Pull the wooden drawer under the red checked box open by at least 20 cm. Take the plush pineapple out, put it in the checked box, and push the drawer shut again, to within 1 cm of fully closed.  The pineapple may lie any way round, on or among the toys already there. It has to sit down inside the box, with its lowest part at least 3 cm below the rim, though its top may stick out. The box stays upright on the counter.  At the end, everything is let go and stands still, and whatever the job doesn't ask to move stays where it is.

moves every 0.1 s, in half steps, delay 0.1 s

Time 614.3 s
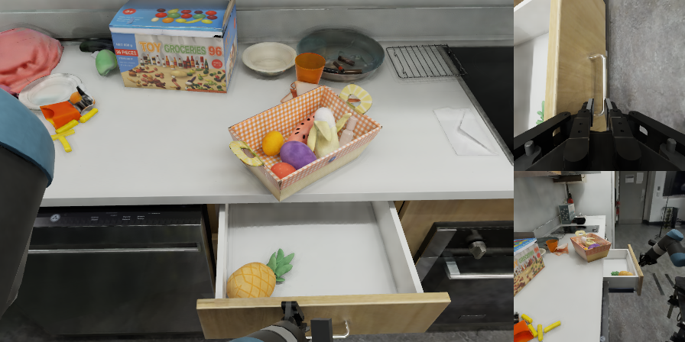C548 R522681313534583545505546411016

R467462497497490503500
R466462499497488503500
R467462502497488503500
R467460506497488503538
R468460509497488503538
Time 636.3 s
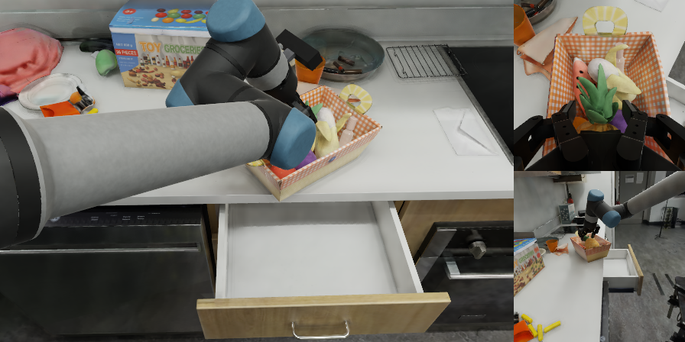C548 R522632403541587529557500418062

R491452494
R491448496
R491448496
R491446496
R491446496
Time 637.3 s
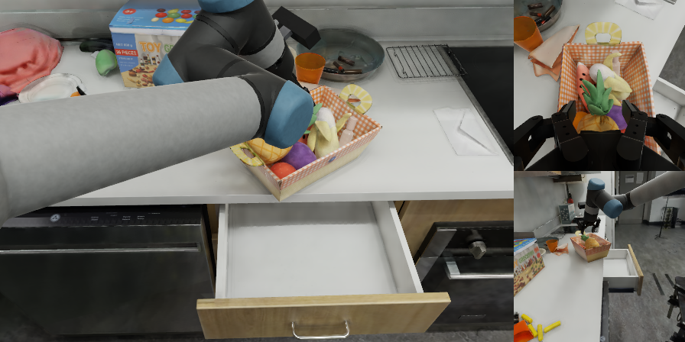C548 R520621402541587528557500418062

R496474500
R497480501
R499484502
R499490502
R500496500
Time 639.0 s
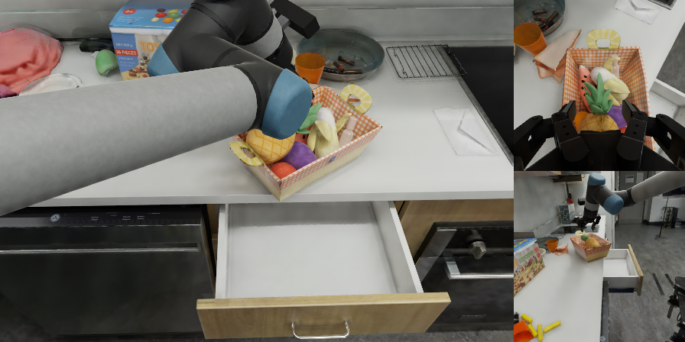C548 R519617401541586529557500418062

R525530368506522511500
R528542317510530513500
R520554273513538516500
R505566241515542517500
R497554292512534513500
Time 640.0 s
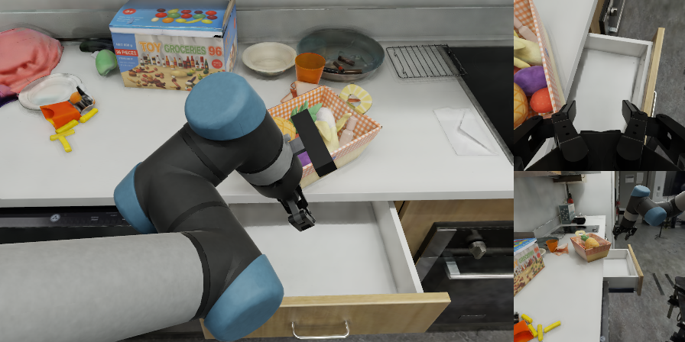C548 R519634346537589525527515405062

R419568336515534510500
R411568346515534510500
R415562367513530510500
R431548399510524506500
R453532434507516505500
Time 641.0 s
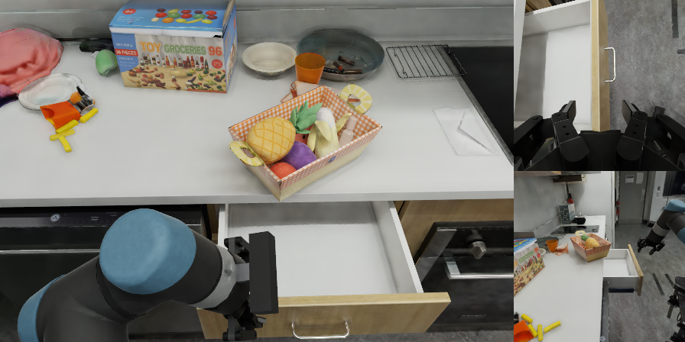C548 R502648315536590525503526403062

hold
hold
hold
hold
hold
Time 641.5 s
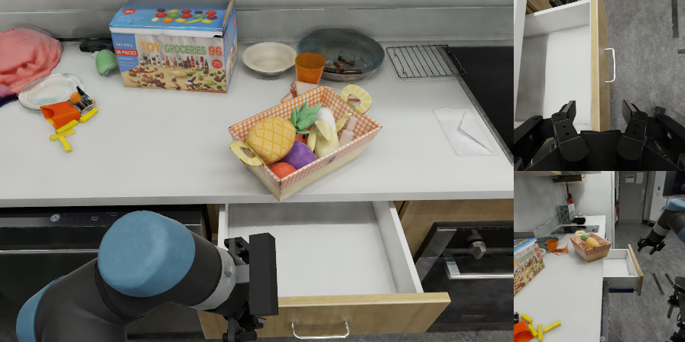C548 R502648315537589526503526404062

hold
R498512499500500500460
R499524497500500500460
R500534496500500500460
R500542494
R500546494502498501460
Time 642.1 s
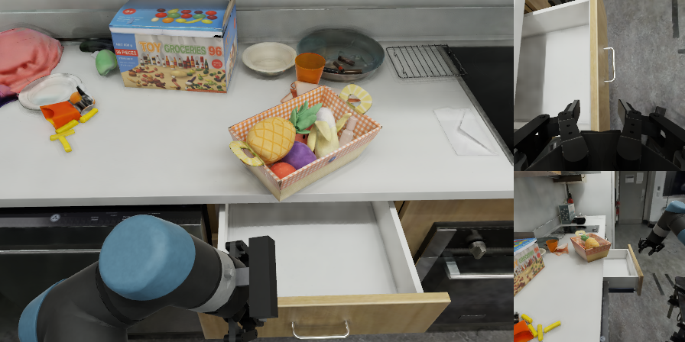C548 R502650315537589526503526404045

R499548493502498501462
R499550493502498501476
R499550493502500501478
R499550493502500501485
R499550493
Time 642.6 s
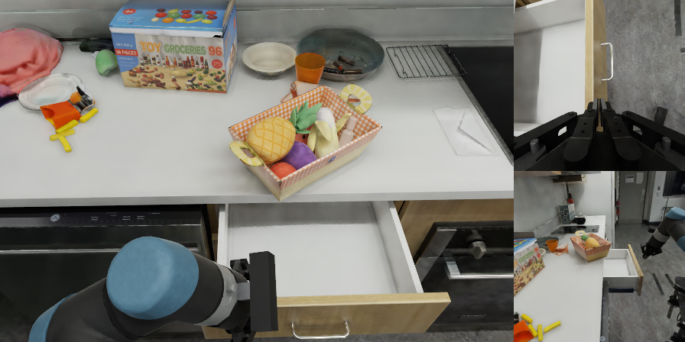C548 R502656314537589527504527404002

R499550493
R499550493502500501500
R499550491
R499550491
R499550493502500501499
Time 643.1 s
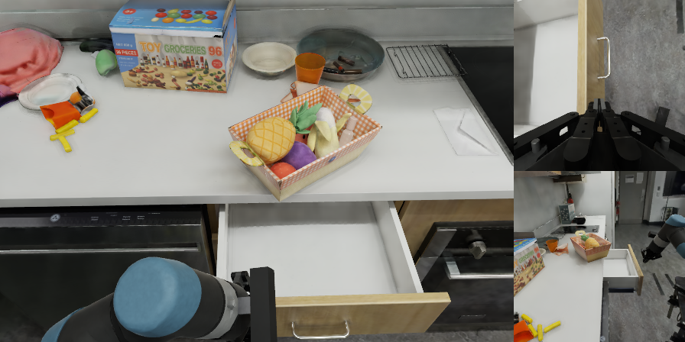C548 R502663313536589527503528404001

R500550494
R500550496504500500499
R499550497
R499550504
R499550508
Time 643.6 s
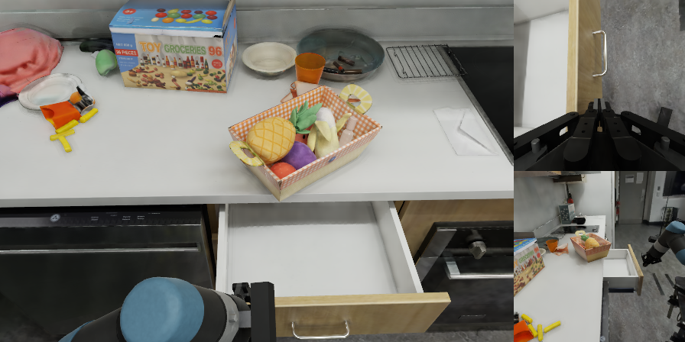C548 R502671312537589529503530405001

R498546516506500500499
R497542525508500501499
R496534533510500502499
R495528539513500501499
R496520543513500501499
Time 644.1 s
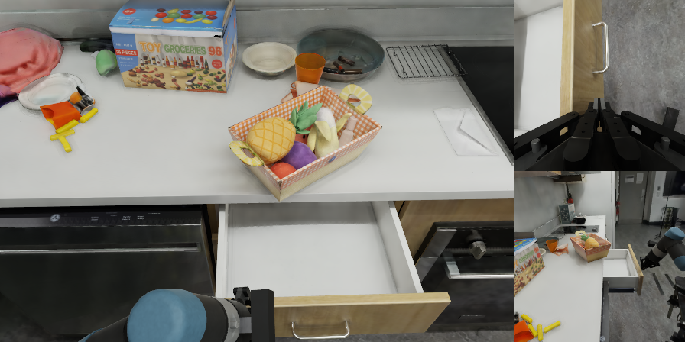C548 R502677314537588531503533406001

R497512546513498501499
R498508549513498501499
R497504551511498500499
R498502553511498500499
R498502553511500500499
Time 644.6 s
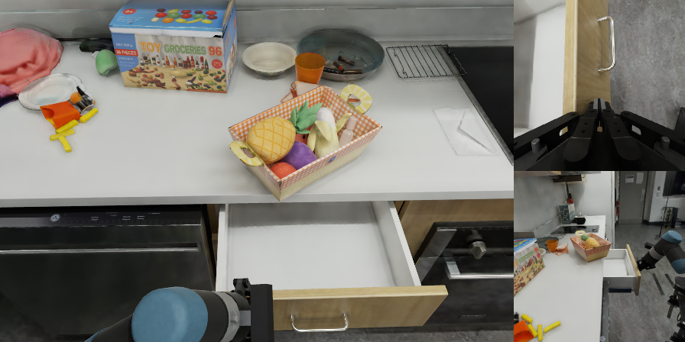C548 R502679321536586537503539408001

R498502553511500500499
R498502553511500500499
R498500553511500500499
R498500553511500500499
R498500553511498500499
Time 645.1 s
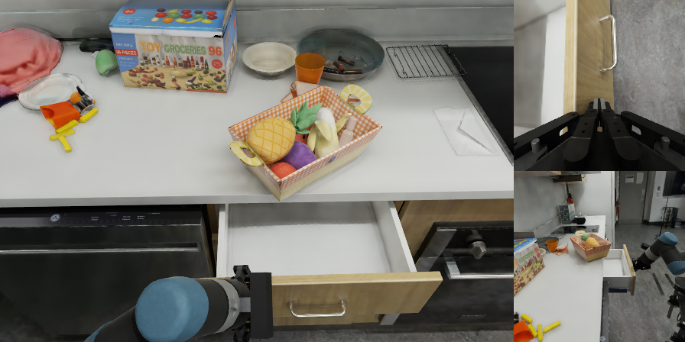C548 R502679328536584541503543410001

R498500553511498500499
R498500553511498500499
R498500553511498500499
R498500553513500501499
R498498553513500501499
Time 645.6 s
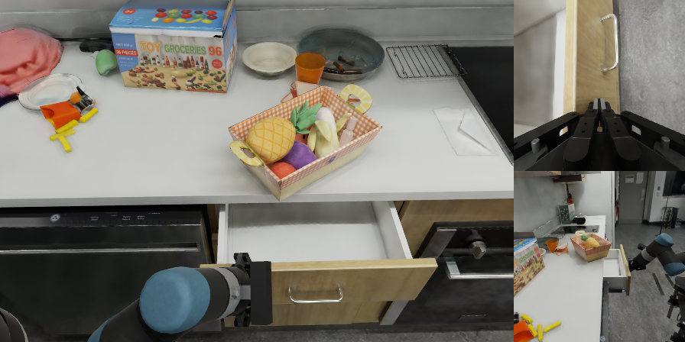C548 R502679335536581546503548412001

R498498553513500501499
R498498553511500500499
R498498553511498500499
R498498553511498500499
R498500553511498500499
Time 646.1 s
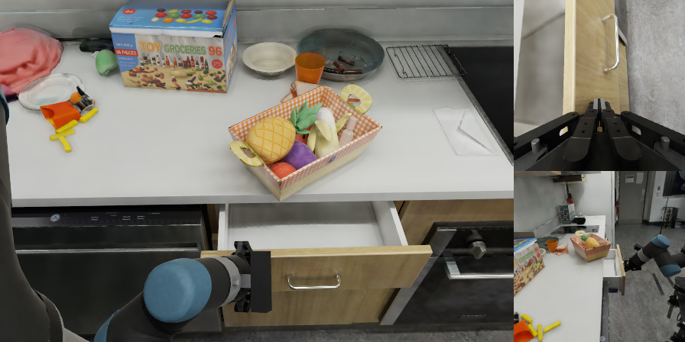C548 R501679343536579550502553415001

R498500553512498498499
R498500553512500498499
R498498553512500498499
R498498553511500500499
R498498553511500500499
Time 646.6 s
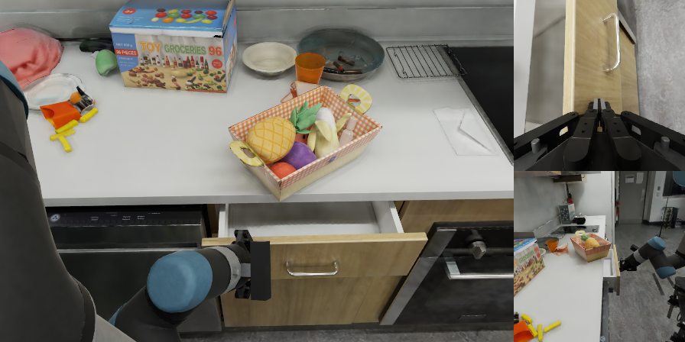C548 R501679350536576555503558418001

R496498552513498501499
R496500552513498501499
R496500552511498500499
R496500552509498499499
R498500542507500499499
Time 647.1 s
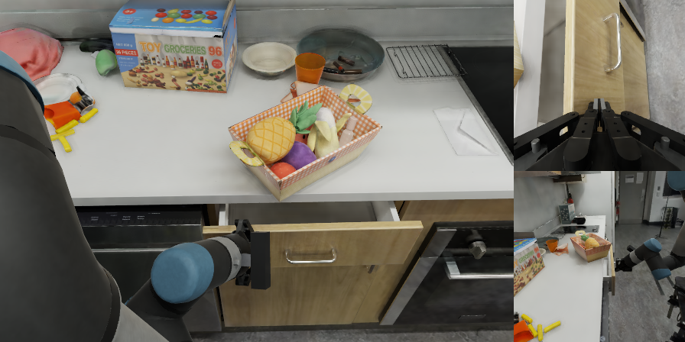C548 R501679356535573559502562421001

R497500540
R498500538
R497500533
R497500533
R498500532
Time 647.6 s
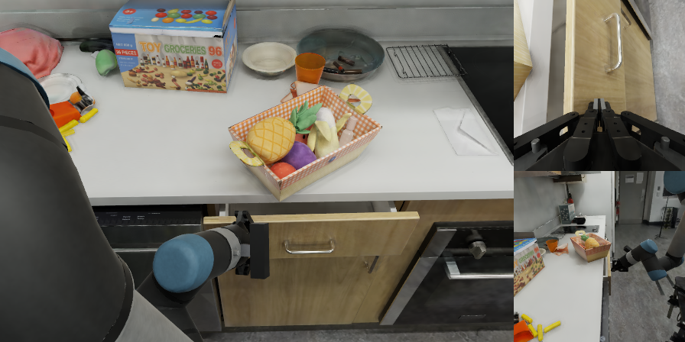C548 R501679363536571561502564423001

R499500530
R498500527
R499502525
R497502523
R497502523
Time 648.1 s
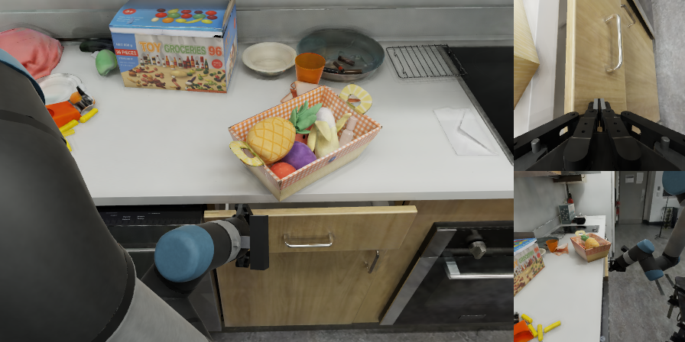C548 R501678366536571561502564423001

R498502521
R497502518
R498502516
R499502514
R499502514
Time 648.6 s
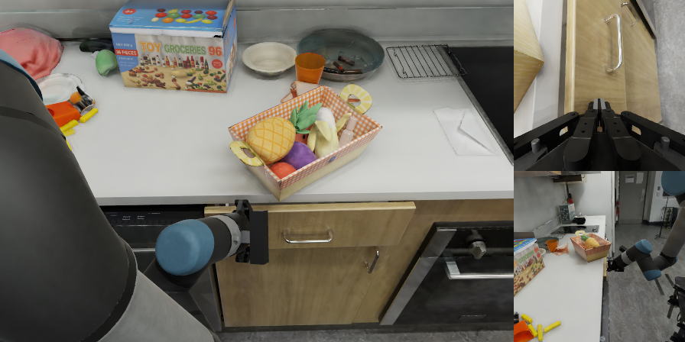C548 R501678369536571561502564423001

R499502514
R497502512
R497502512
R497502512
R497502512
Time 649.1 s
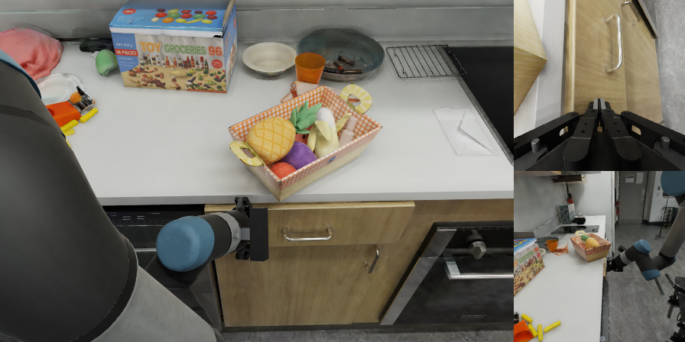C548 R501678370536571561502564423001

R497502512
R497502512
R497502512
R497502512
R497502512
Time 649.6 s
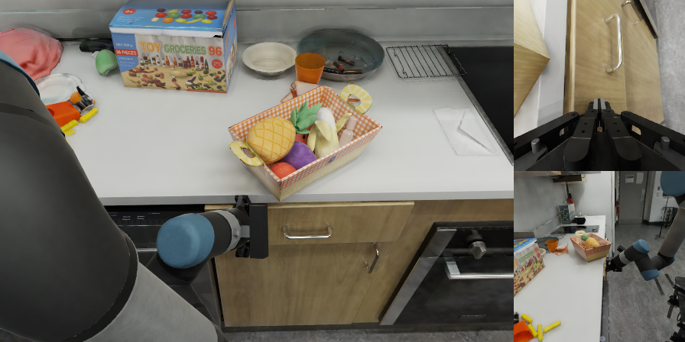C548 R501678372536571561502564423001

R498502510
R499502508
R498502506
R498502506
R499502504
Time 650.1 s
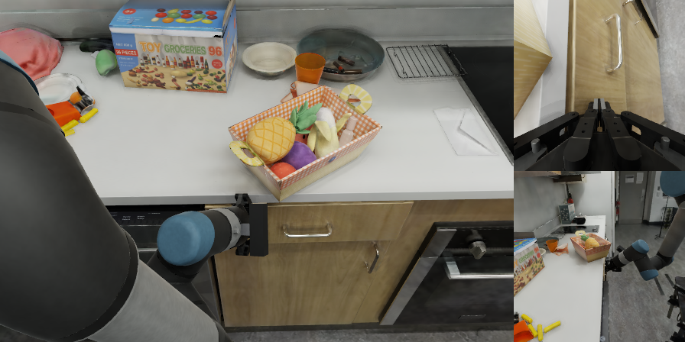C548 R500678373536571561503564423001

hold
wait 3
R500494489
R501488481
R502482473
R505476465
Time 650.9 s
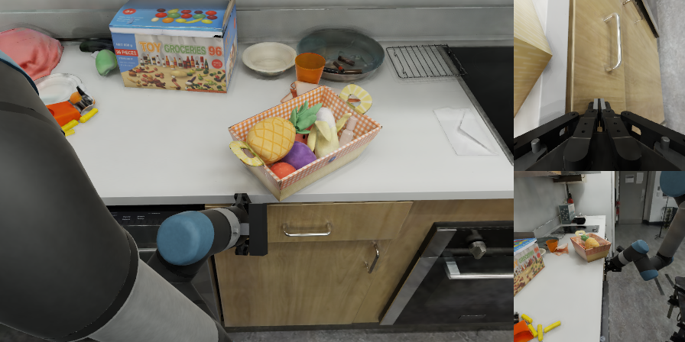C548 R500678373536571561503564423001

R506472464500500500540
R505470461500500500540
R505470461500500500540
R505468461500500500540
R503468460500500500540
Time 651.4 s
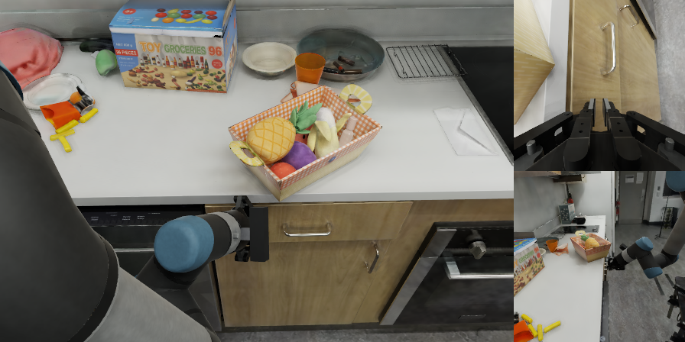C548 R501675368535571561503564423018

R503468460500500500540
R503468460500500500540
R503468460500500500540
R503468460500500500537
R503468460500500500525
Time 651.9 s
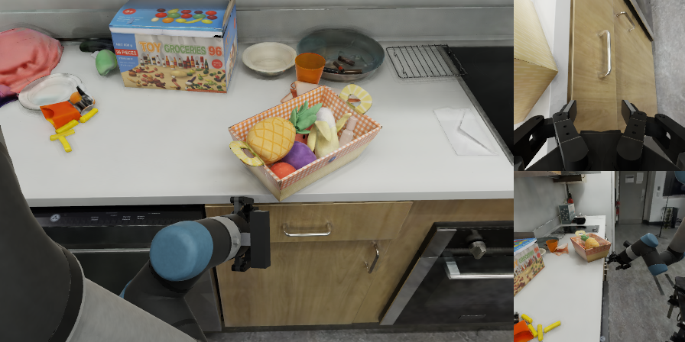C548 R501671362535571561503564423067

R504474469500500500511
R503482477500500500505
R503488486
R501492492
R502494494
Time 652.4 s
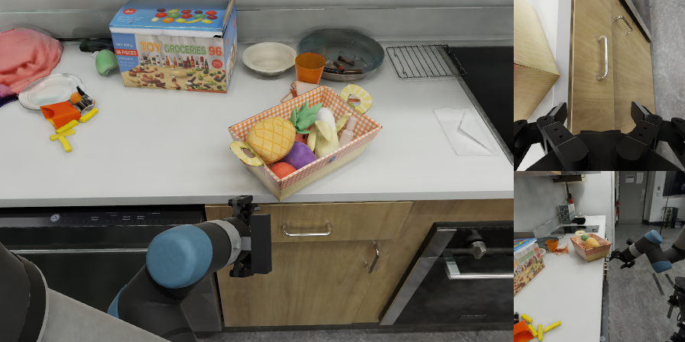C548 R501668359535571561503564423085

R501496496
R501496496
hold
hold
hold
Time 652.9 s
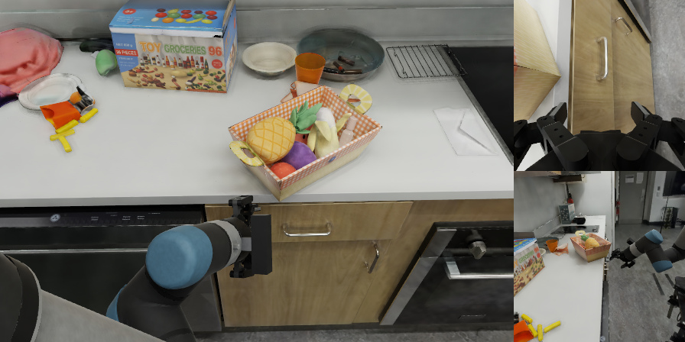C548 R501667358535571561503564423085

hold
hold
hold
hold
hold
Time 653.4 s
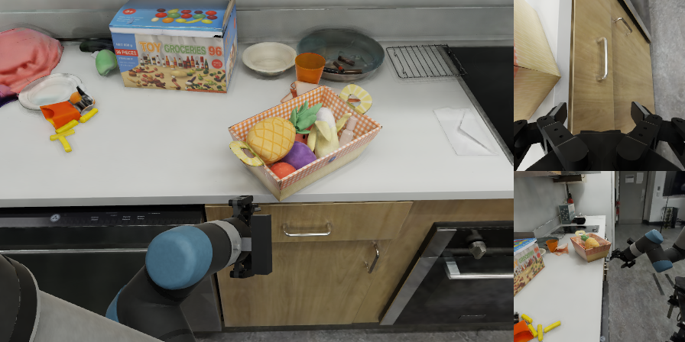C548 R501667358535571561503564423085

hold
hold
hold
hold
hold
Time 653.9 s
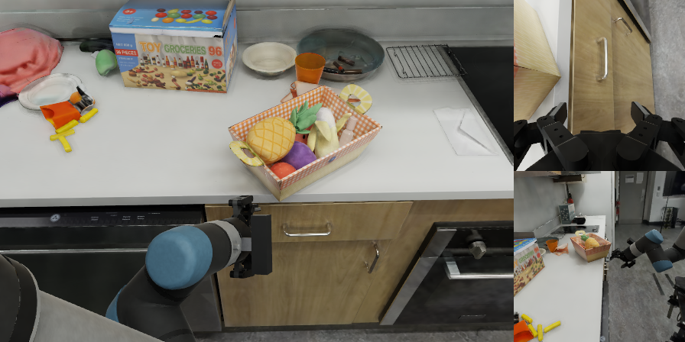C548 R501667358535571561503564423085

hold
hold
hold
hold
hold
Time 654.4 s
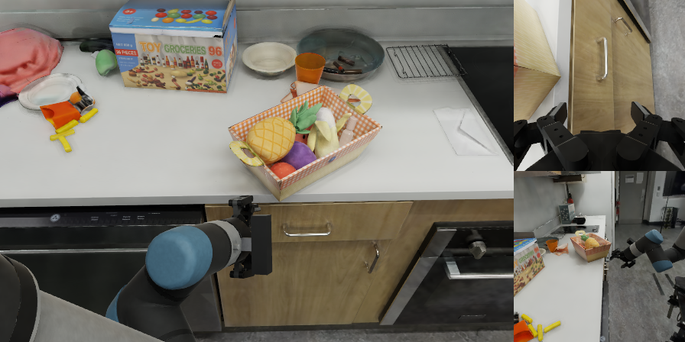C548 R501667358535571561503564423085

done
